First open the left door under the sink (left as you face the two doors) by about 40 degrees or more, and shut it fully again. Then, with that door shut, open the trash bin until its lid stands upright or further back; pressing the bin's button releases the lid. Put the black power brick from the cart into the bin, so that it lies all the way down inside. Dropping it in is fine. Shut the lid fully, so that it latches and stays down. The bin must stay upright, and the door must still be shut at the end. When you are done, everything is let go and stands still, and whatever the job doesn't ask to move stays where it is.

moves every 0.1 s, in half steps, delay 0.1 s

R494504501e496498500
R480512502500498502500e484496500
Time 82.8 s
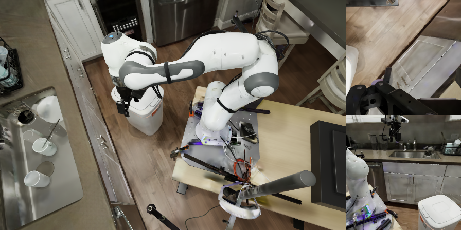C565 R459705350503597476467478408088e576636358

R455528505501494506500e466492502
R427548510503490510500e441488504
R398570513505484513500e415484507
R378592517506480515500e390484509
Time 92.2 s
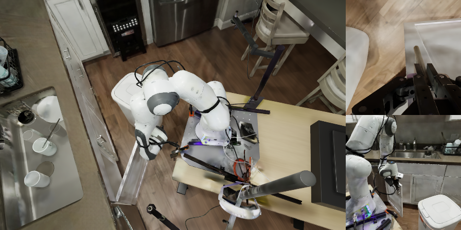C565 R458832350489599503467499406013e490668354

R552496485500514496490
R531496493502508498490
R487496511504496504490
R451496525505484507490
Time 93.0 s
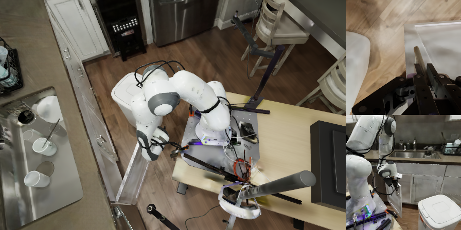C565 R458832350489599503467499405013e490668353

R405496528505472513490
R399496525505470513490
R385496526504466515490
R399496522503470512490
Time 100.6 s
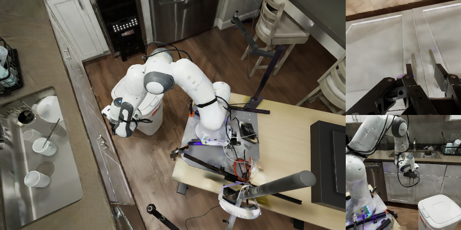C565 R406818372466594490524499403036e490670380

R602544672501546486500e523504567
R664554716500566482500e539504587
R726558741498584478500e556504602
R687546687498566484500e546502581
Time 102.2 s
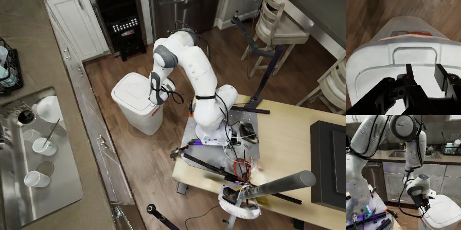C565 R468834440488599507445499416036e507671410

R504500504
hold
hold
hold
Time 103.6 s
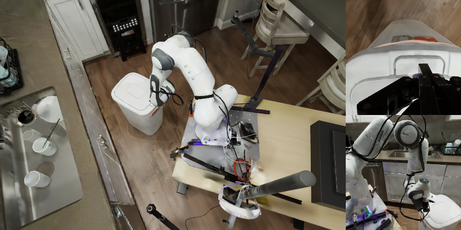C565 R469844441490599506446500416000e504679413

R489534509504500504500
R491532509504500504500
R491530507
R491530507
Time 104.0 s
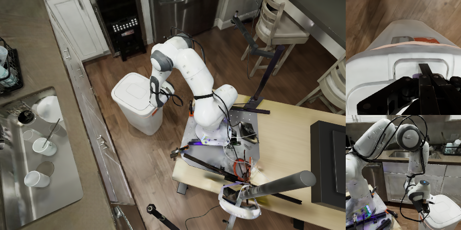C565 R469848441490599506446500416000e502683415

R491530507
R491530507
R491526507
R491520507
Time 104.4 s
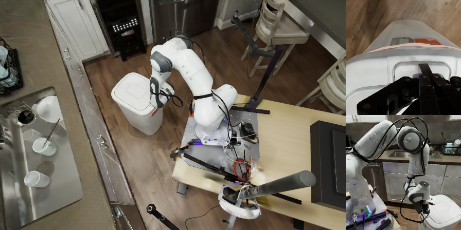C565 R469850441490599506446500416000e502685415

R491516507
R491514507
R491514507
R491514507
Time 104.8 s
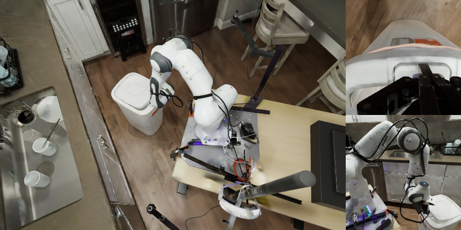C565 R468851441490599506446500416000e501686415

R493514507
R493514505
R495512506
R498512504
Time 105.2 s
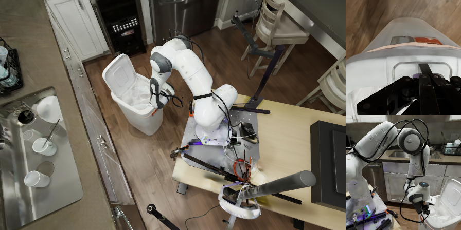C565 R468851442489599507446500416000e501687415

R498512502
R498512502
R498512502
R498512502
R498512502
R498512502
R498512502
R498512502
R502482500
R506454497
R519408492500506500500
R532366487498514500500
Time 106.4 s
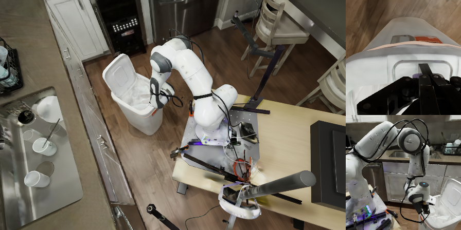C565 R467850442488599508446500416000e502685415

R554334480494530499500
R557360476492526497500
R572356467488534495500
R582354462486542495500
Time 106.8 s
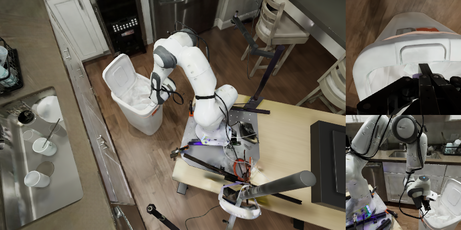C565 R470834444487599510438500422000e508671411

R593342460484550496500
R576374462488538497500
R584368465488540497500
R594366464488544495500
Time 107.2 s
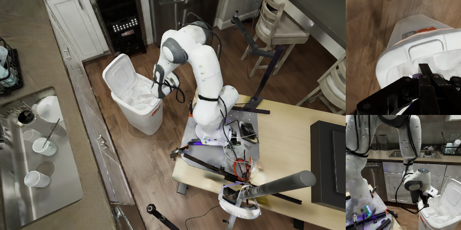C565 R478817443489599509423497436000e519656404

R604356465486550497500
R586384467488538497500
R590378465490538497500
R600378466490544497540
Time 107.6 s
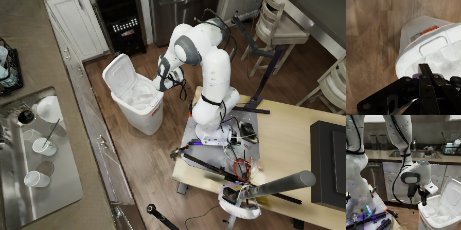C565 R488801444491599507411495455000e532643392

R612368468488552497540
R594394468492538497540
R598390468492540499540
R606390463492544499540
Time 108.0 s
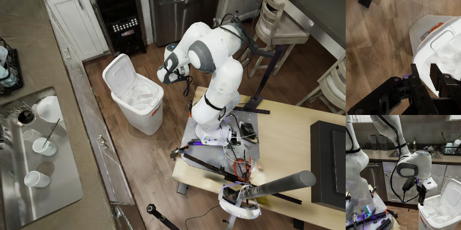C565 R499786444494600506403495475028e544636376

R620382464490550497540
R630374466492554497540
R600404464496538498536
R603408463496538496527
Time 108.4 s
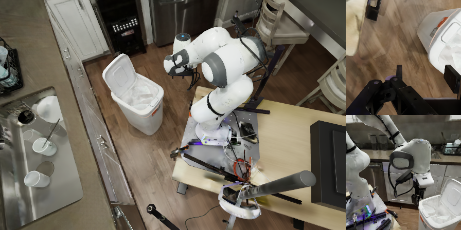C565 R513771444495600503400495499067e555634358

R609410457494542495517
R625400457495550493508
R635392458494554495500
R636388454496554496500
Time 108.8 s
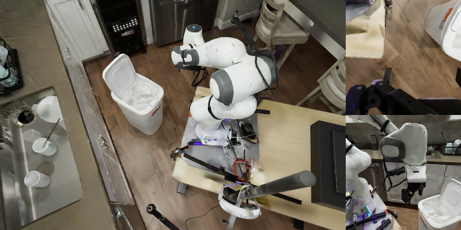C565 R527757443496600502402496522089e561637341

R634386452496554496500
R630390447495554493500
R629392443494556495500
R625396439494556495500
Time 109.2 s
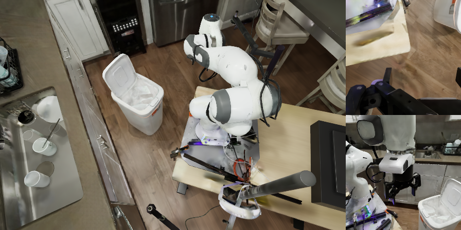C565 R546741440498600502412498548089e561644324

R624398435496556498500
R620400430496554498500
R616400426496554500500
R611402419496554500500
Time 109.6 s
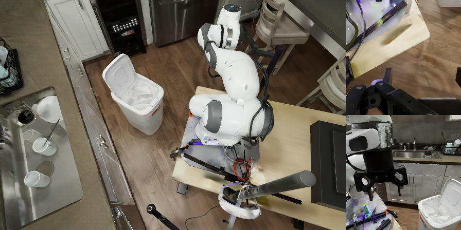C565 R565725435499600502430498571089e555650314

R608402415494554499500
R604404408494554499500
R598406406494554499500
R593406401494554501500
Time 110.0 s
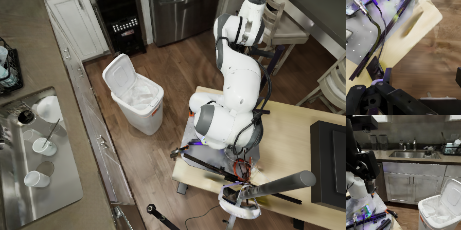C565 R583711425500600503453498588089e548654309

R589406397494554501500
R582406392494554503500
R578408388494554503500
R571408385494554503500
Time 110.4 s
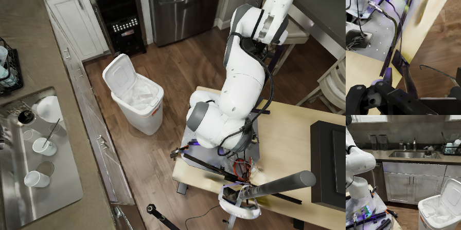C565 R599696413501600503480498598089e542655309

R565408382494554503500
R557408379494554503500
R553408377493554505500
R546410374493554505500
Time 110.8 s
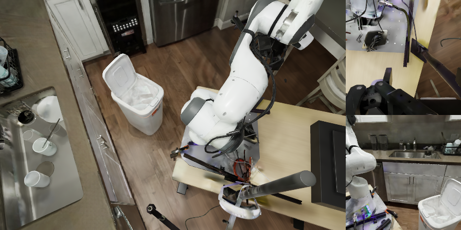C565 R612683397503600503509496600089e536655311

R542410374493554507500
R534410371493554507500
R528410370493554507500
R518420385493546507500
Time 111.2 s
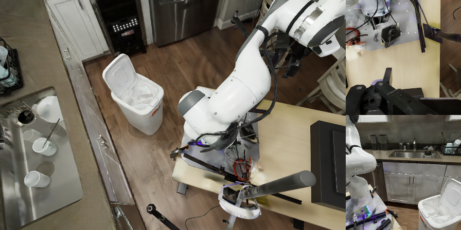C565 R621670378503600503537496593089e533653315

R513430401493540509500
R501454438493524509500
R492474465493512509500
R483490486493504507500
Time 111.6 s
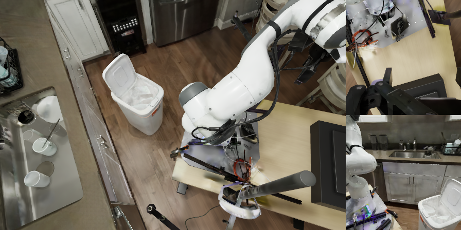C565 R626660365504600503554496584089e532650319

R479496492495502508500
R477498492495500508500
R475498489495498508500
R479498492497498506500
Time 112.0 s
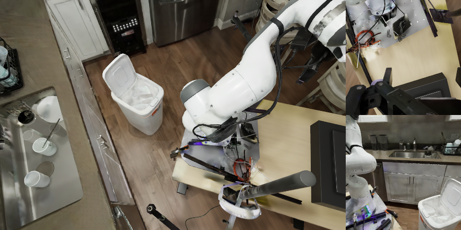C565 R626660364502600501556498583089e533649321

R484498496
R490500501
R496500504
R498502504
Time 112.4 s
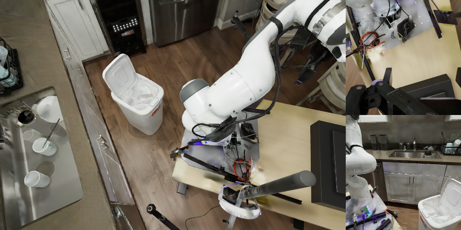C565 R623659363500600499557500582089e532649321

hold
hold
hold
hold
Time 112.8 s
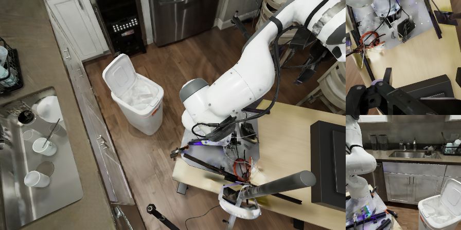C565 R623659363500600500556500583089e532649322

hold
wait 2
R506506505e500500502
R514522518502498502500e501494510
R530550537505496507500e500488520
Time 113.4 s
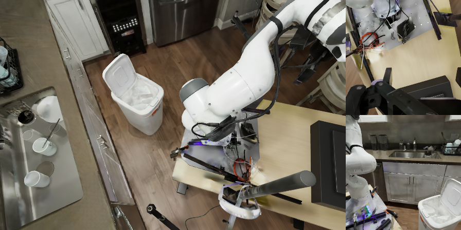C565 R623659363499600500555500583089e532648322

R548584559509496509500e502480534
R568622576513496513500e505472549
R578656581518498516500e510466561
R582688579522504520500e517464568
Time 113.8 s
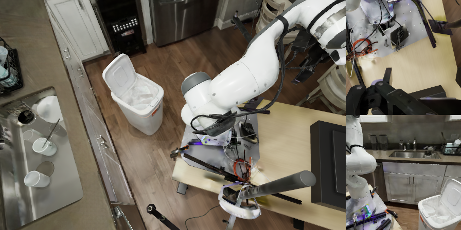C565 R628670372493600505553499585089e533645327

R581716569528512521500e524462573
R575738552532520521500e532464574
R563754531534530520500e541468573
R546764507534540518500e547472567
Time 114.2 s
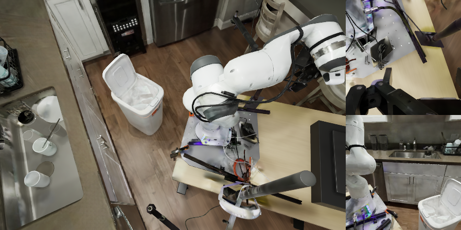C565 R640701382481596521559494581089e538640338

R526766483533550516500e554476560
R502764460527560513500e559480550
R476754439519566510500e562486543
R449740426511568511500e563490533
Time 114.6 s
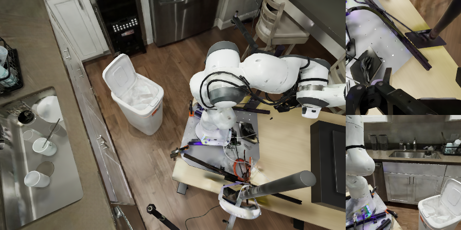C565 R645741378481589542579489560089e547636348

R424718420503566510500e560494524
R406692420497562512500e557498516
R395664427491556511500e549500509
R396630437489546511500e540502504
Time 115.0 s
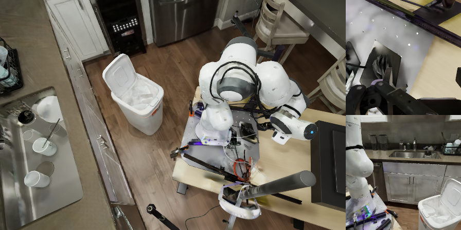C565 R635774364491586550596494529089e557634352

R408596454489536509500e528502501
R434562473491524507500e516502500
R465532488494512501500e502500498
R486512499494504499500
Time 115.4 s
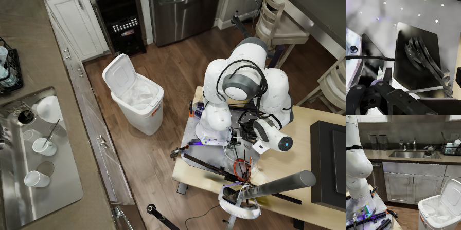C565 R621789356495587549600501509089e564635353

R498502504
R499500506
R499500508
R499500508
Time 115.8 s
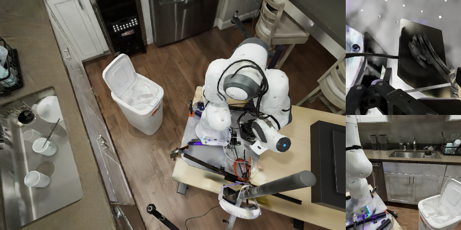C565 R620790355495588548600501508089e564635353

R499500510
R501498510
R501496508
R503494506
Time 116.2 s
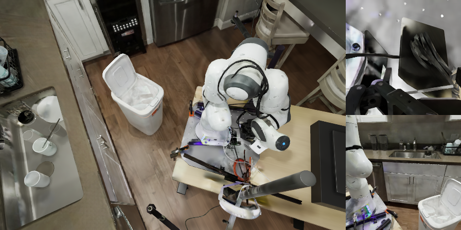C565 R620791356495589546600501509089e564635353

R502494504
R502496502
hold
hold
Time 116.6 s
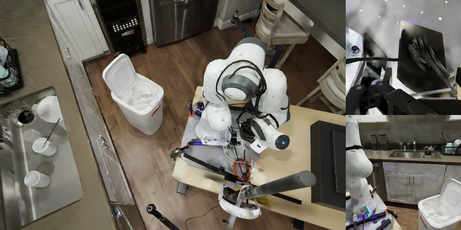C565 R620790357496588547600500509089e563634352

hold
hold
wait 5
R499514508498498498500
R500528516
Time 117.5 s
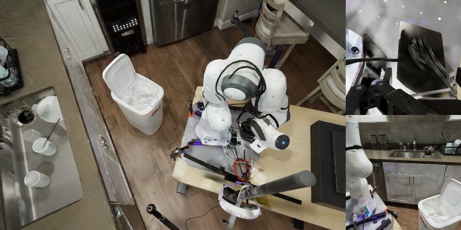C565 R621790357496588547600500508089e563634353

R498526516496498498500
R497534514
R497536510
R499538510
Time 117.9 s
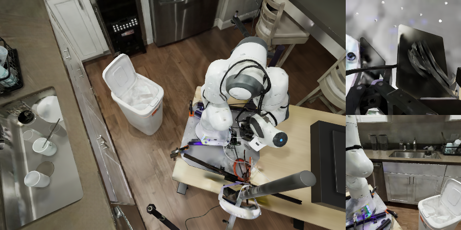C565 R621793360497589546600500507089e566635354

R499534508
R502532504498494498500
R506528503500494498500
R508526503500494498500
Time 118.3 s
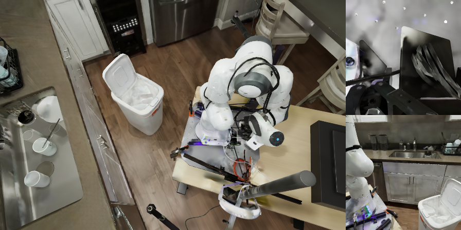C565 R619797362497589546600500507089e572635356

R510522501
R510522503
R512520505
R510516503
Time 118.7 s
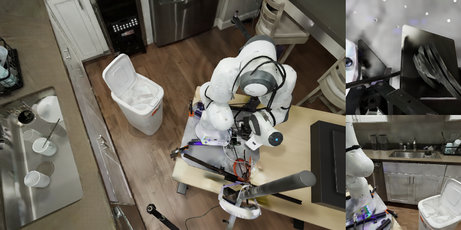C565 R619799362497589545600500507089e576636358

R510514501
R510510501
R512508501
R512506501
